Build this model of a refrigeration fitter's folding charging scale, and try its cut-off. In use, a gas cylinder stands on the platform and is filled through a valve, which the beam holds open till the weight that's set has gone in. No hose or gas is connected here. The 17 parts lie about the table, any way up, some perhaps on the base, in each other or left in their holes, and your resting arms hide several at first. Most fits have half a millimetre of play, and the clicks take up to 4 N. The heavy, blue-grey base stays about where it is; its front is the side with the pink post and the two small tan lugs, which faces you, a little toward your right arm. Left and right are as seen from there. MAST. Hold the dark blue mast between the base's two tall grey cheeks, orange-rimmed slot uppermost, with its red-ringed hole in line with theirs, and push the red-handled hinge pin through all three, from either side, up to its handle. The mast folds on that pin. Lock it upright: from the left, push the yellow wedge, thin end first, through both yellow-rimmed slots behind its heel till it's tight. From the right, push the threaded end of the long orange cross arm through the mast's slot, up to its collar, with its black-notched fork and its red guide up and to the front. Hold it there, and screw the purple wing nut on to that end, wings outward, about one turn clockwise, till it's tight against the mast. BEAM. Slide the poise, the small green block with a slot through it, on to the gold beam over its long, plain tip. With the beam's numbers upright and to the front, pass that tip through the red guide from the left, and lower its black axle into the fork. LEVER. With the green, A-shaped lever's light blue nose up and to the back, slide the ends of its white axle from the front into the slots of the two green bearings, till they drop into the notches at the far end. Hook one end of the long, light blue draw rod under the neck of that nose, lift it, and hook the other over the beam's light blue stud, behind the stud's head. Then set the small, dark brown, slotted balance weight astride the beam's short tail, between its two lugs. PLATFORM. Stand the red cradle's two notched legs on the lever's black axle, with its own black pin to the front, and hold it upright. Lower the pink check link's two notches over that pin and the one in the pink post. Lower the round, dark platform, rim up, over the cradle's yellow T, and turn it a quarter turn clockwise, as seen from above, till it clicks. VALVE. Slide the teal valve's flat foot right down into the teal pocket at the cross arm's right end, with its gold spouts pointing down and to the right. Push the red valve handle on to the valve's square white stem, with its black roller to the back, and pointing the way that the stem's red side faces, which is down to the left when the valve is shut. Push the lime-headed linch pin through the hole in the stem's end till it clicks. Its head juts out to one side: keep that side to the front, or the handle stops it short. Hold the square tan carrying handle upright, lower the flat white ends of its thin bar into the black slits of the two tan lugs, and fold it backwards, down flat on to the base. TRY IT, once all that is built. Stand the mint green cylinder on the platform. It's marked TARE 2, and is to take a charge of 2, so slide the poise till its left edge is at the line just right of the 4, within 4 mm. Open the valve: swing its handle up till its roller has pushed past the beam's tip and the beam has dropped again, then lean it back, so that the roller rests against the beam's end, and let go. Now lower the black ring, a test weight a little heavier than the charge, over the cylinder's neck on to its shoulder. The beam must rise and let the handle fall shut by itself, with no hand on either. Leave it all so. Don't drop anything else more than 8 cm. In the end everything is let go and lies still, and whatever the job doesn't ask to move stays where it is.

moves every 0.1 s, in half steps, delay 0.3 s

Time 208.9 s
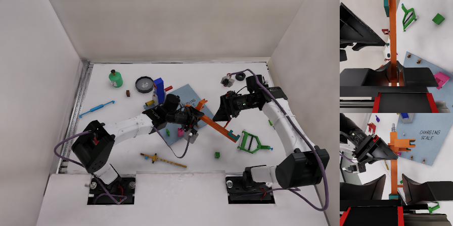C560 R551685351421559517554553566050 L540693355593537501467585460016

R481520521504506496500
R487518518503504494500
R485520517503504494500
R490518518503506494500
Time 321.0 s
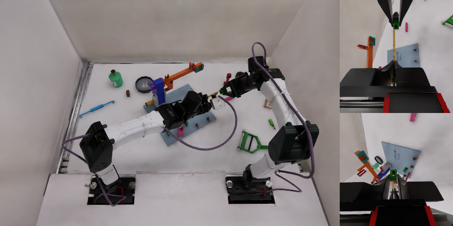C560 R563687385470584545539554426020 L536682369558546567540555427006

R488488508508500506490 L497504497
R488488508508500506490
R489490505507500504490
R489490502504500504490
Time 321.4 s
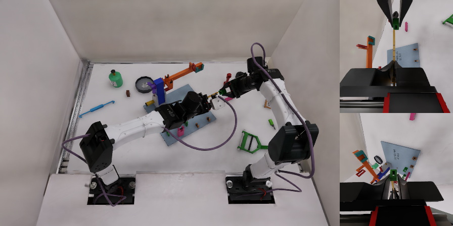C560 R563687384470584545539554426020 L536683369558547567540555427006

R493492501
R496496501
hold
hold
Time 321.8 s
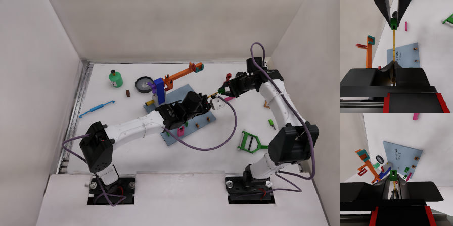C560 R562686385469582548538557427020 L536683369558547567540555427006

hold
hold
hold
R501502499
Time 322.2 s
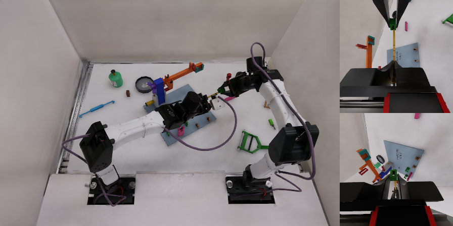C560 R561685385468582548538557427020 L536683369558547567540555427006

R503504497501502499490
R502506496
R502506493
R502502496
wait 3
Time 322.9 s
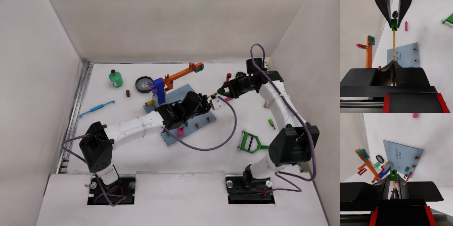C560 R561686384468582547538557427020 L535683369558547567540555427006

hold
hold
hold
hold
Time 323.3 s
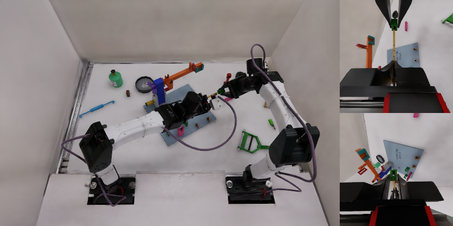C560 R561686384468582548537557427020 L535683369558547567540555427006

hold
hold
hold
hold
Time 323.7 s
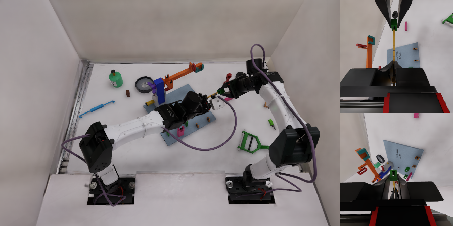C560 R561686384469582549537558427020 L535683369558547567540555427006

hold
R497498500
R493496498
R493496498
R494496497
R499496499
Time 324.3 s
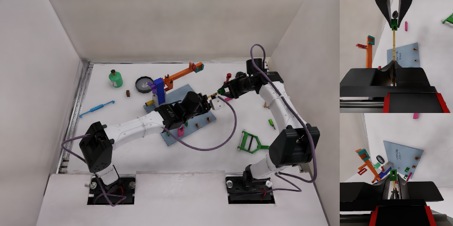C560 R561686384469582549538557427020 L535683369558547567540555427006

R499496499
R499496499
hold
hold
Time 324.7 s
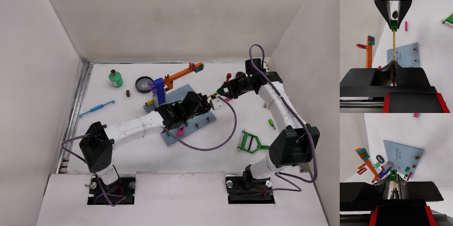C560 R560686384469582549538557427020 L535683369558547567540555427006

hold
hold
R499498499
hold
hold
R499498499
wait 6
R499500501503498500490
hold
R499500501
R497502500
hold
R497504500
R499504501
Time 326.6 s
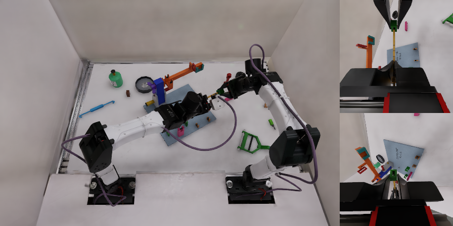C560 R560685384469582549538558427020 L535683369558547567540555427006

R500506500
R499504499
R499504499
hold
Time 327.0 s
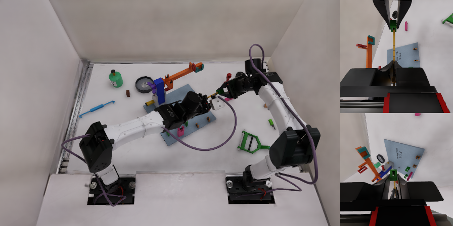C560 R560685384469581549538558428020 L535683369558547567540555427006

R499500499
R499500499
R497500497
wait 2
R499500499
hold
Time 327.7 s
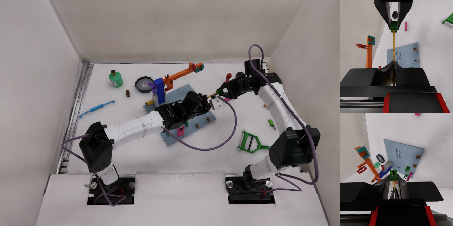C560 R560686384469581549538558428020 L535683369558547567540555427006

hold
hold
R499500499
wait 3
R497500500
hold
hold
R496500498
R494500497
R493500496
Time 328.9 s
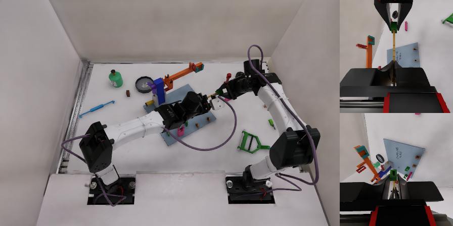C560 R559686383469581549538558428020 L535683369558547567540555427006

R489498494
R486498491498498504490
R481496488497496506490
R481496488497496506490
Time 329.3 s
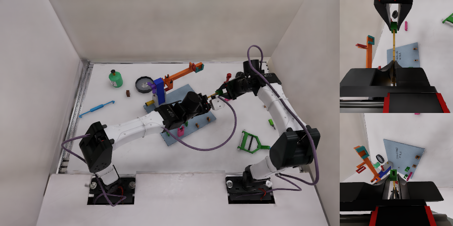C560 R559686383470581549538558428020 L535683369558547567540555426006

R481496488497496506490
R483496488497494506490
R483496488497494506490
R483496488497494506490
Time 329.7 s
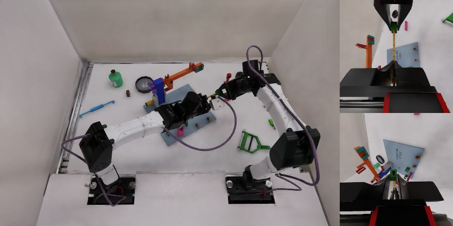C560 R559686383471582550538558427020 L535683369558547567540555427006

R483496488497494506490
R483496488497494506490
R483496488497494506490
R485496490497494506490
R486496488497494506490
R486496488497494506490 L504498502
R488496490497494506490 L504498502
R490496493497494506490 L504498502
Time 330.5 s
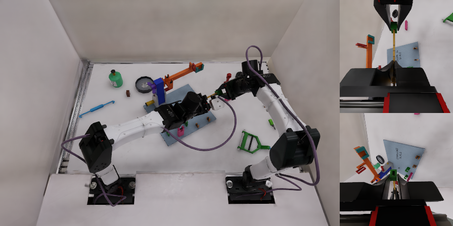C560 R558686383471582550538558428020 L535683369557548567540555427006

R494498497498492507490 L504498502
R499498499498492507490 L504498502
R503498503498492507490 L504498502
R507500507498492507490 L504498502
R511502509498494504490 L504498502
R511502512498496504490 L504498502
R511504512 L504498502
R510504510
R510506510
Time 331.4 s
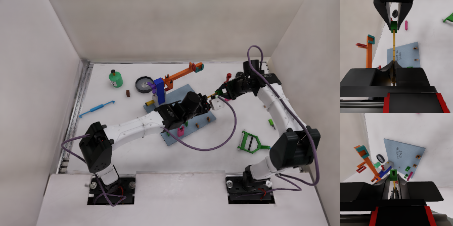C560 R559686383469581550537559428020 L535683369557547567540555427006

R510504510
R510506510
R508506512
R507506510
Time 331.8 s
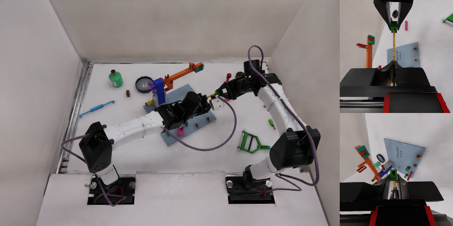C560 R559686383468581549537559428020 L535683369558547567540555427006

R508506509
R510504507
R513504507502504493490
R514504509502506493490 L499504501
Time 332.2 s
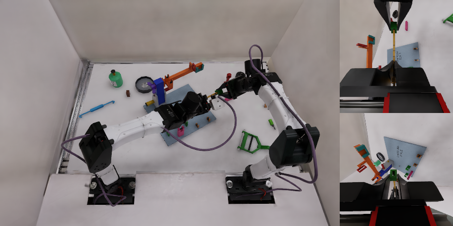C560 R558686384465580548537559428020 L535683369558547567540555427006

R514504509502506493490 L499504501
R513506507502506493490
R510504507502504493490
R508504506
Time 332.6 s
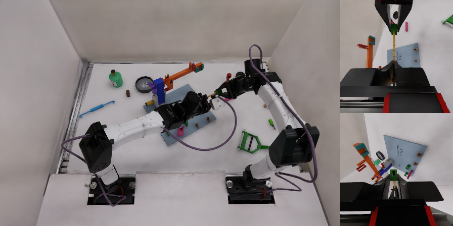C560 R558686383463580547538559429020 L536683369558546567540555427006

R507502504
R503502503
R501500501
L494500500
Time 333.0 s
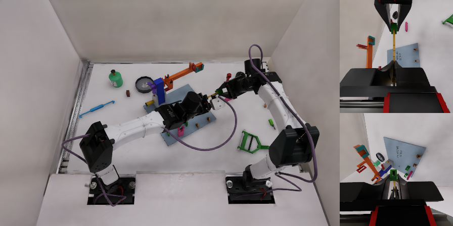C560 R559686384466581548538558428020 L536683369558546567540555427006

L494500500
R497496500 L494500500
R497498500 L494500500
R497498500 L496500501
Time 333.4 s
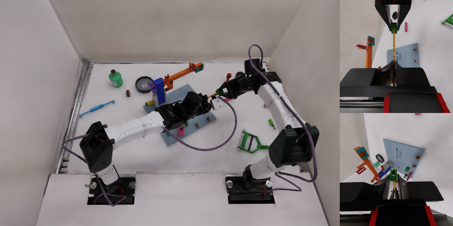C560 R560687384468582548539558428020 L536683369559546567540555427006

hold
hold
hold
hold
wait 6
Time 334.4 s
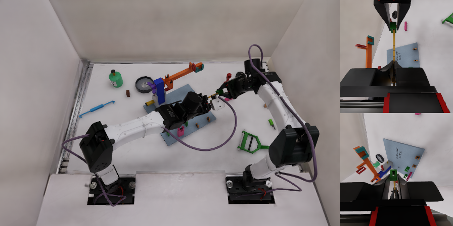C560 R559687384467581548539558428020 L536684369558547566539555426006

hold
R501500499
hold
R500500497
R502502496
R502502496
R502502496
R502502496
R503502494
R502502496
R502502496
R502502496
R502502496
hold
R501496499
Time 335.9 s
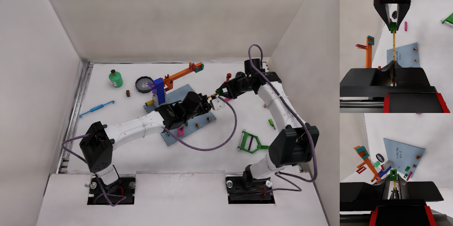C560 R559687384467581548539558428020 L536683369558547566540555426006

R501494499
R500494500
R500498500
hold
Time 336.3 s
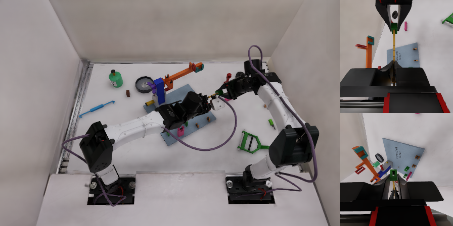C560 R559687384467581548539558428020 L536683369558547566540555426006

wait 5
R499500499
hold
hold
hold
R497500497
R497500497
R497500497
R497500497
hold
hold
R497500500
R496500498
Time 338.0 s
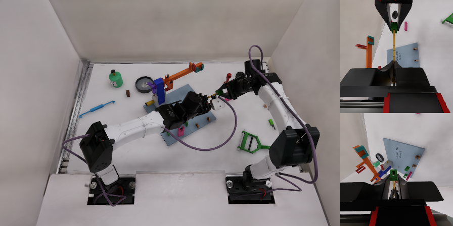C560 R559687383467581548539558428020 L536683369558547566540555426006

R496500498
R494500497
R494500497
R492500497500500503490
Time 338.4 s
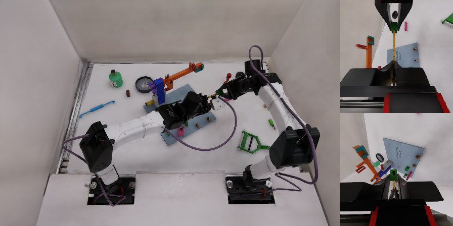C560 R559686383467581548538558428020 L536683369558547566540555426006

R493500496
R492500494
R489500494499498501490
R487500493497496503490
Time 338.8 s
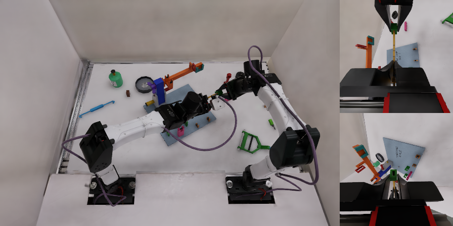C560 R559686383467581549538558428020 L536683369558547566539555426006

R485500490497496503490
R482498490496494504490
R479498487496494504490
R478498485496494504490
